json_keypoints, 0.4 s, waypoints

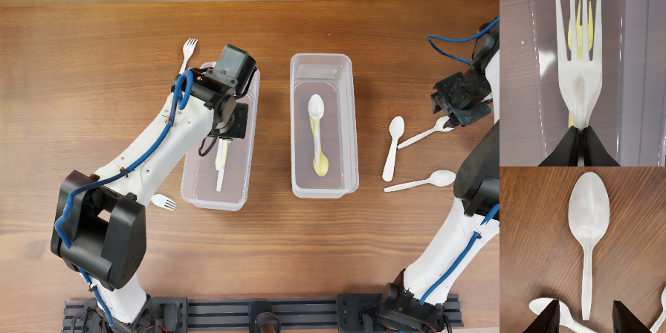R 394 -397 78, -2 1 -100, -90 -43 1, 35. L 360 73 122, 24 -3 -97, -13 -99 -1, 6. Camera 22 28 908, 31 -1 -95, -2 -100 0
{"right": {"points": [395.7, -398.0, 198.1, 418.5, -385.1, 77.8, 368.7, -408.8, 78.5]}, "left": {"points": [331.6, 75.9, 238.2, 358.7, 60.1, 121.6, 362.0, 85.7, 121.8]}}

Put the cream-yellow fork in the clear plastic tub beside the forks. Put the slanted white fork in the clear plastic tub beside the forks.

{"right": {"points": [390.2, -394.2, 145.5, 413.4, -381.1, 25.2, 362.9, -405.0, 25.8]}, "left": {"points": [298.8, 82.9, 159.9, 323.1, 71.0, 42.5, 325.6, 90.8, 42.7]}}
